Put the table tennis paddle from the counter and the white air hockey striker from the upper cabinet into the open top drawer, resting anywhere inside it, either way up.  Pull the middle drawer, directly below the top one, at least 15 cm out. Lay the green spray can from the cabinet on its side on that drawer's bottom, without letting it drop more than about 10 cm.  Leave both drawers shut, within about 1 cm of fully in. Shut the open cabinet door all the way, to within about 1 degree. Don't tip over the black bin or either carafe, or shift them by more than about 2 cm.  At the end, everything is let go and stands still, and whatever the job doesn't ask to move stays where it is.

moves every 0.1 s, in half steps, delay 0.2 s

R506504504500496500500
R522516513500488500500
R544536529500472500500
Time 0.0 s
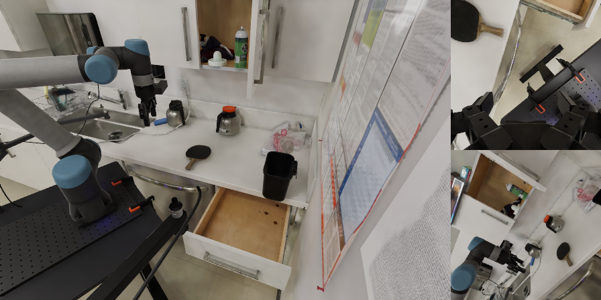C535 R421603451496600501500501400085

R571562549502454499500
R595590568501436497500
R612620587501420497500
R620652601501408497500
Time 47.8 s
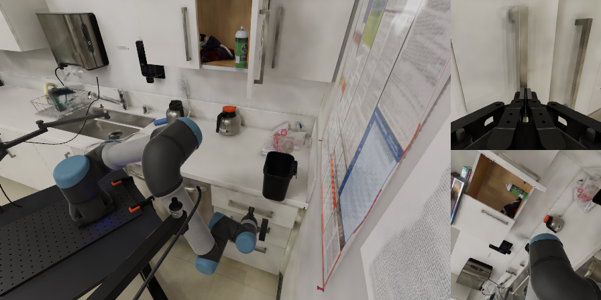C535 R532718425517549585484587453001

R504502516
R503502514
R501502515
R500502513
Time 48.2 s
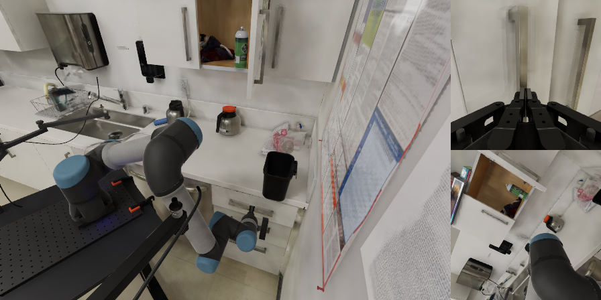C535 R533718426517549585483587453001

R500502513
R500502513
R502502512
R503502514
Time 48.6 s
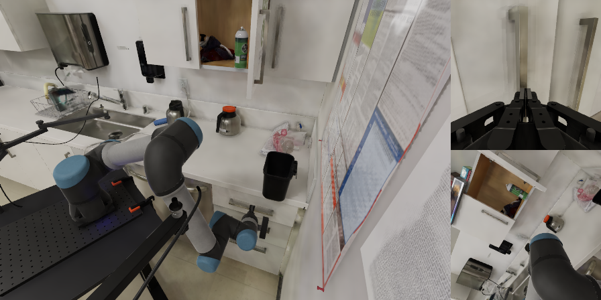C535 R533718427517549585484587453001

R503502514
R502502512
R500502513
R500502511
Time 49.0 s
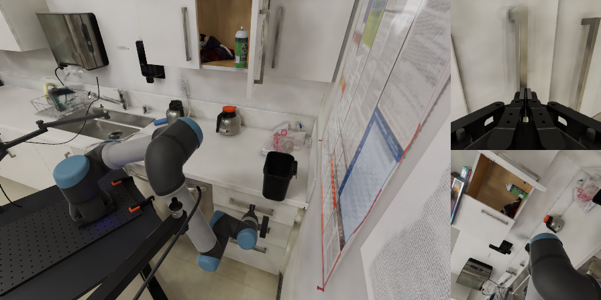C535 R533718428516549585483587453001

R499502509
R498502507
R498502507
R499502504
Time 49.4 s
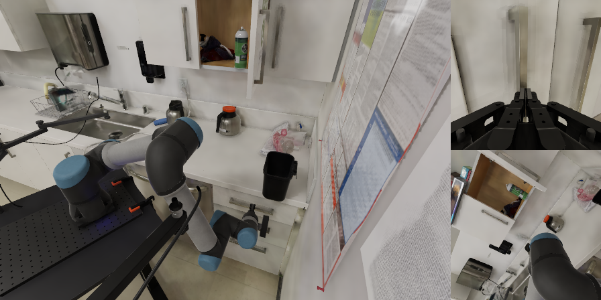C535 R534718429517549585484587453001

R499502504
hold
hold
hold
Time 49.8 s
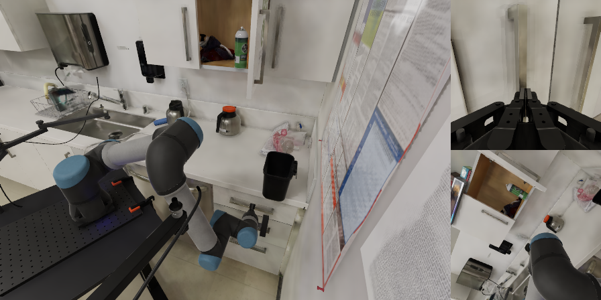C535 R534718430516549585483587453001

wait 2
R497508491498502501540
R494518483494502502540
R491526476492504501540
R489532470492504501540
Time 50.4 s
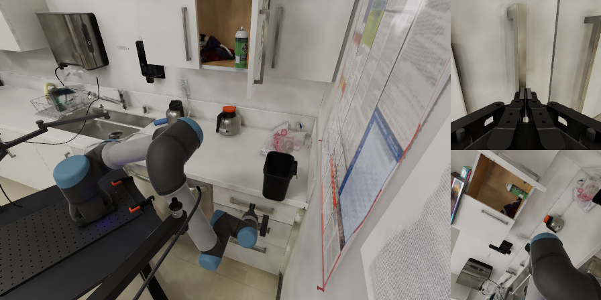C535 R534719430516549585483587453001

R488536468490504502535
R488538466490504502519
R488536468492504501509
R490538478490504502509
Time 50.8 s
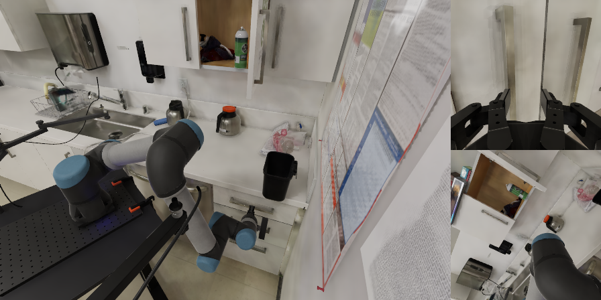C535 R533722427517552583483585450041

R493542486488504502500
R495546491486506503500
R497550497484506502500
R497552499484506502500
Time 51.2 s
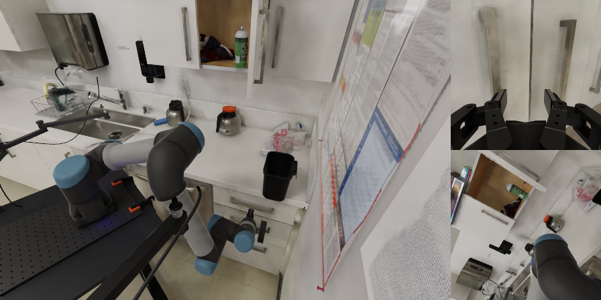C535 R532726424518556581481583447050

R498552501482506502500
R498548501484506502500
R501548502484506502500
R501548504484506502500
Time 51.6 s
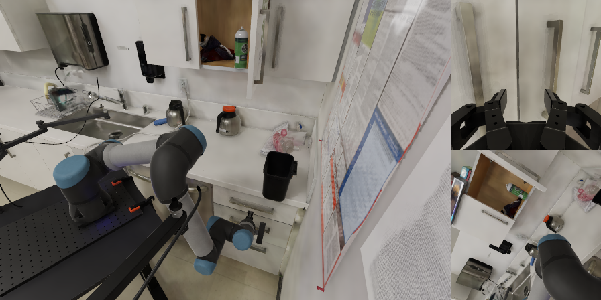C535 R532732424520561577479579442050

R503548503485506501500
R503550503485506501500
R503550503485504501500
R503550503485504501500
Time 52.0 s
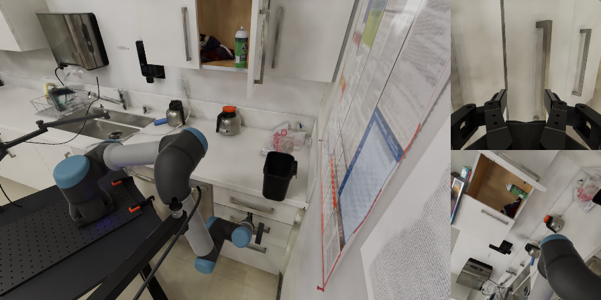C535 R532738425521566572477575437050

R503548503485504501500
R503538503487504500500
R504534505489504500500
R505530507494502500500
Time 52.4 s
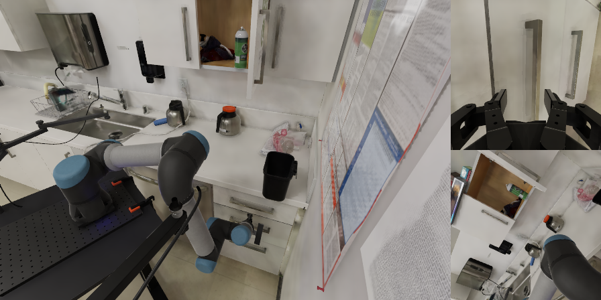C535 R532744426522571567476571434050

R505530507
R505528507
R505526507498502501500
R503524508
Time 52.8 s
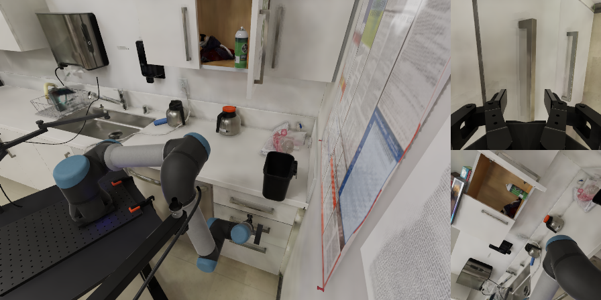C535 R532748427522573565475569432050

R503522508
R502520506
R504518505497500499500
R503516503
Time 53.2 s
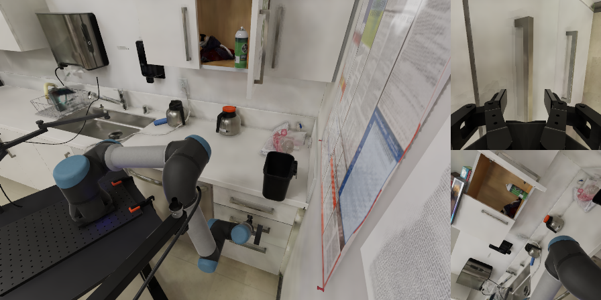C535 R533751428522573565475568432050

R503514503
R503512503
R503512501
R503510501
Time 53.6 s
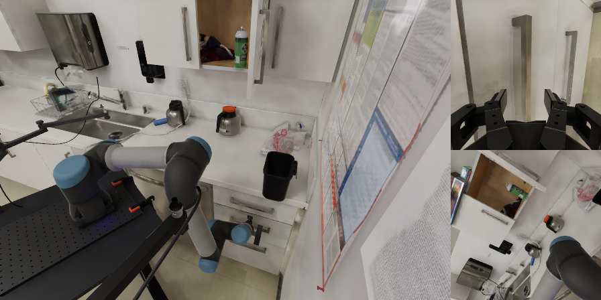C535 R533753429523573564475568431050

R503510501
R503508501
R503508501498502501500
R503508501
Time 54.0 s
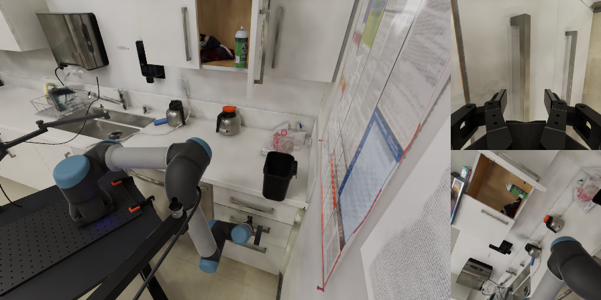C535 R533754429523573564475568431050

R503508501
R503508501
R503508501
R502508499
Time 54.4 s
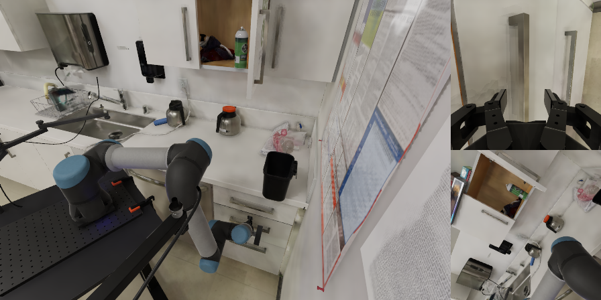C535 R533755429523574564475567431050

R502508499
R502506499
R502504499
hold
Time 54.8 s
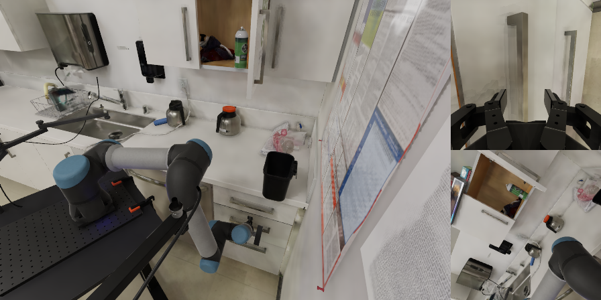C535 R533756430523574563474567431050

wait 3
R502510506
R504520511
R504528518
R505534519
R504538518
